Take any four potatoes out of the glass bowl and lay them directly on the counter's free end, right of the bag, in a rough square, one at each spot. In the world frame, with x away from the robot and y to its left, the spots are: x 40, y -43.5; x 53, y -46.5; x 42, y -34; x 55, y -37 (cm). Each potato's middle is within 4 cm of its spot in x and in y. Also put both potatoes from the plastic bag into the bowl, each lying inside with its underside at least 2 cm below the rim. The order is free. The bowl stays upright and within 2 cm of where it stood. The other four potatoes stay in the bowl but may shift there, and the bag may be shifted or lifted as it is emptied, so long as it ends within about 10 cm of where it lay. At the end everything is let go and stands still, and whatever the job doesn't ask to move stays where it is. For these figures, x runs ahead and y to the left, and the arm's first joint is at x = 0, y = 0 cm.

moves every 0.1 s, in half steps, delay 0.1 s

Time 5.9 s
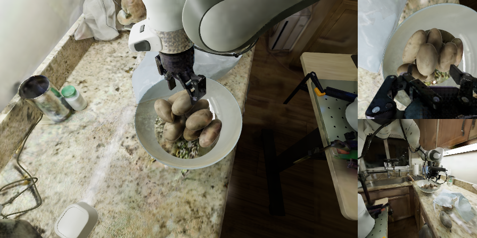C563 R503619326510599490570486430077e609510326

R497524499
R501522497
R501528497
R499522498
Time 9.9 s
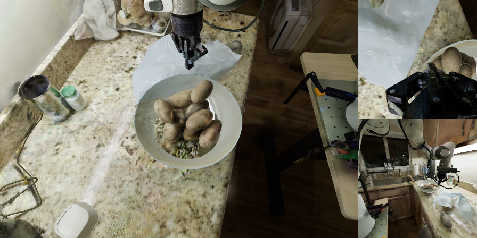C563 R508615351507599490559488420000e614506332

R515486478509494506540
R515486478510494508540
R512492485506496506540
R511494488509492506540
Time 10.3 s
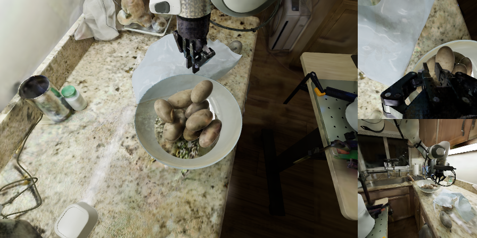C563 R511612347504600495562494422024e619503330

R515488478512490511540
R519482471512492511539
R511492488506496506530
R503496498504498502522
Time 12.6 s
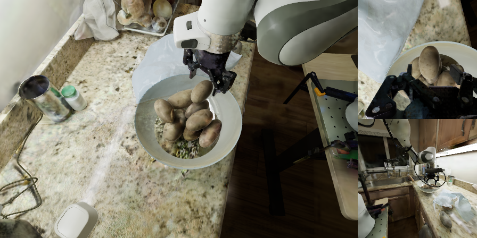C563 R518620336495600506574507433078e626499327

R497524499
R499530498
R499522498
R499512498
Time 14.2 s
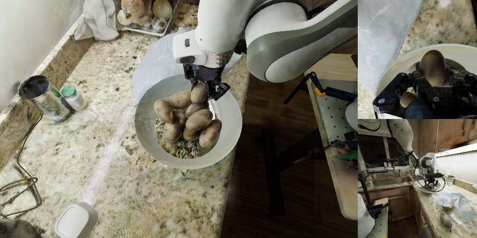C563 R517629336495600505574507433050e621501326

R500500500500500500460
hold
R502478499
R503456498
R512432536500504500490
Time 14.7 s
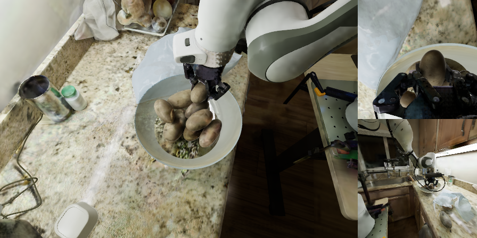C563 R517626336494600505574507433050e623500327

R521426575500508500490
R520454592499512498490
R516480571499514498490
R509500554499514498490
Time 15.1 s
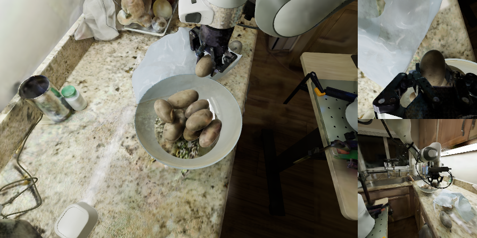C563 R521615352496600505568506427050e629497330

R509498561500514500490
R511494572500516500490
R511496567499516498490
R509500564499518498490
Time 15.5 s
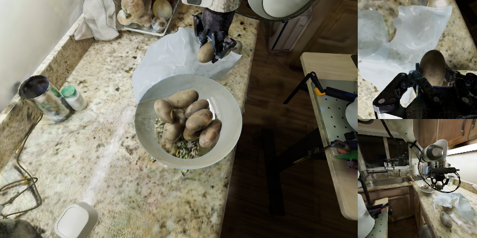C563 R524615365497600505559506419050e629497333

R508502567498518501490
R511502567498518501490
R510502565498518501490
R509502564499520498490
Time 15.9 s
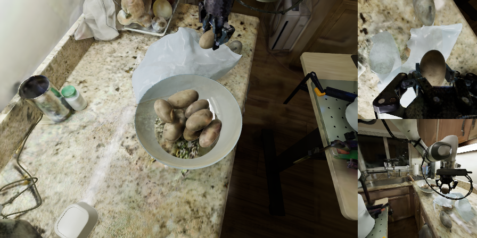C563 R526616380497600505547505412050e627499336

R510504565499520498490
R509502568499520498490
R509500568498520501490
R510500565497520499490
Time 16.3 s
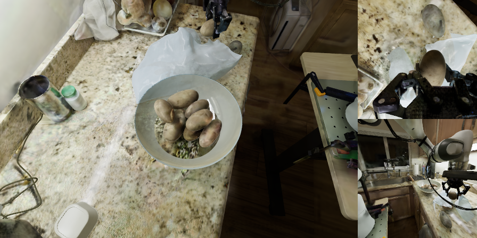C563 R529617394499600504532504406050e624500339

R510502565497520499490
R510502565499520498490
R508502567500520500490
R509502564500520500490
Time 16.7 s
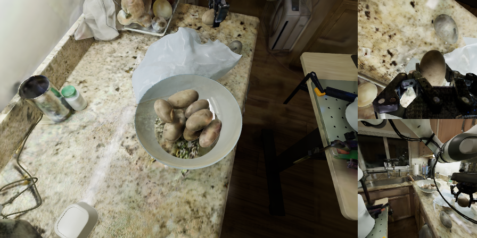C563 R531617408500600503517503402050e621503343

R509500568498520501490
R511502567497520499490
R509500568497518499490
R508502567500518500490
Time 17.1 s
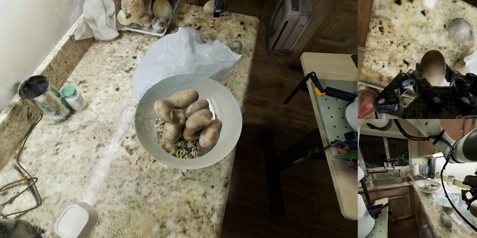C563 R534618421500600502504502400050e617506347

R508504567500518500490
R510508565497518499490
R508510567497518499490
R507518565498516501490
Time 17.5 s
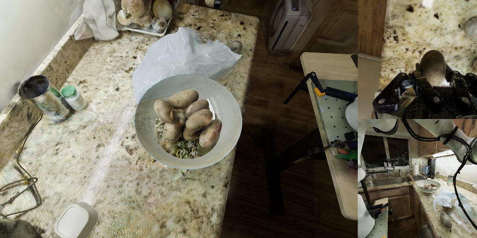C563 R536620435501600501490502400050e613511353

R509524561498516501490
R509532557498516501490
R506536556500514500490
R502544539500512500490
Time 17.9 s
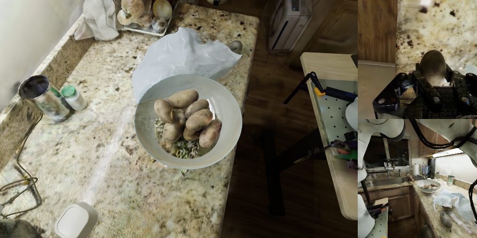C563 R539627449501600500477501403050e609519360

R501550531500512500490
R498528516501506502490
R498524511
R498524504498502501490
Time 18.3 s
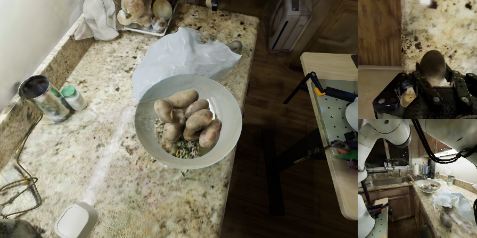C563 R539635453501600501473501404050e605525364

R502530506
R498526508
R495516503
R498514501
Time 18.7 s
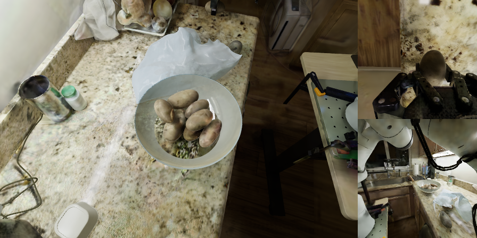C563 R539641453501600500472500404050e604528366

R501512504
R499510503
R498508501
R499512503
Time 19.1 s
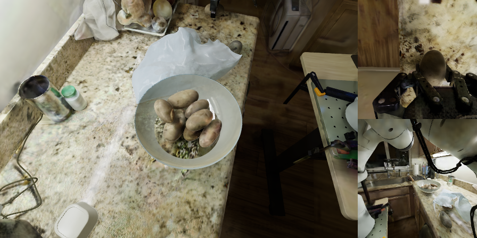C563 R539644453501600500471500404050e604529366

R499512503
R499508503
R498502504
hold
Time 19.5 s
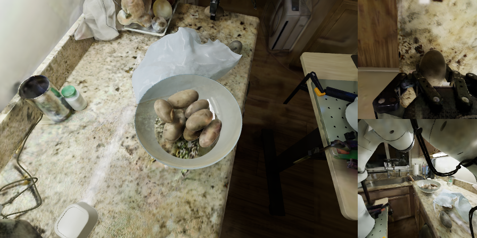C563 R539646453501600500471500404050e603530366

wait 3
R498500501501500502518
R500500500501500502518
R502498499500500500518
R502494499500500500513
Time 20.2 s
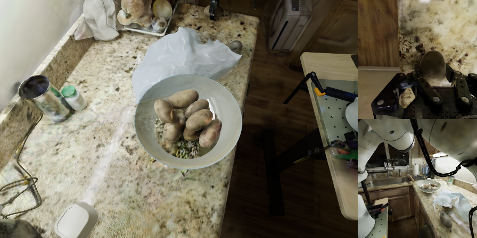C563 R539646454500600500471500404064e604529366

R500472500
R502452499
R495420474501502497508
R486404449502506499508
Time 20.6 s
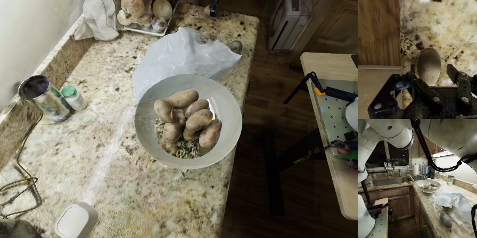C563 R538637453500600500471500404069e606525363

R476412420503510498507
R478432412506514498500
R475446411506516498500
R472442411506516498500
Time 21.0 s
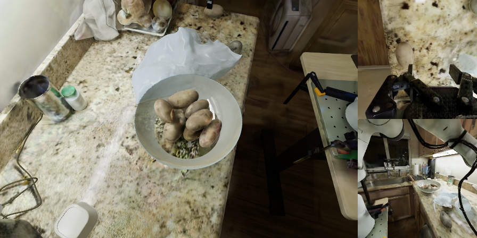C563 R531621435500600503462503407076e610514353

R478456423506514498500
R484476436504512499500
R486494442504510499500
R483494442504510499500
